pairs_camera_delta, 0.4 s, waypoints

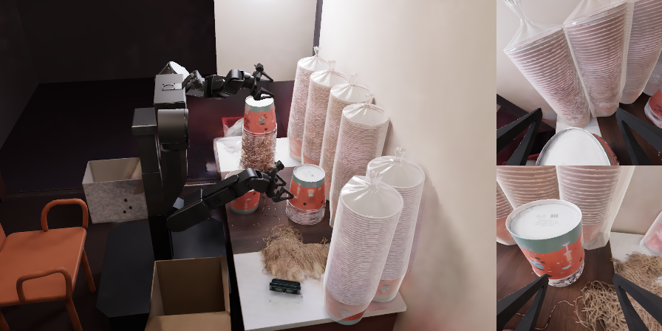R 154 97 1784, 85 28 44, 25 51 -82, 88. L 102 -346 2006, 94 20 26, 1 77 -63, 99. Camera 1277, 0 -83 -56

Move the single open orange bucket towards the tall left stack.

R: position x=-54 y=-11 z=+25 rotation rx=-5.4 ry=-19.7 rz=+4.1 grip=-18
